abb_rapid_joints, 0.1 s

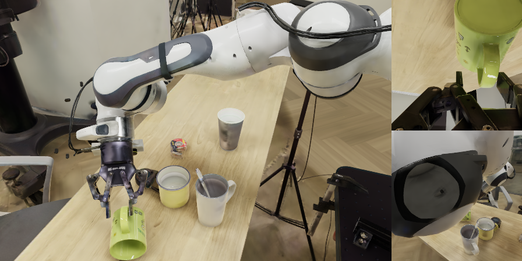R joints -36 73 45 -63 -7 98 -123, 654 35 118, -33 63 -70, -88 -47 -2, 44. Camera 346 368 663, 27 -76 -59, -94 -34 0
MoveAbsJ [-35.8,73.4,44.7,-63.0,-7.2,98.4,-123.0], vmax, fine, tool0;
g_MoveTo 44.3;

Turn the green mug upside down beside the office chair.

MoveAbsJ [-34.9,74.0,43.6,-61.6,-7.7,98.3,-123.8], vmax, fine, tool0;
g_MoveTo 44.4;
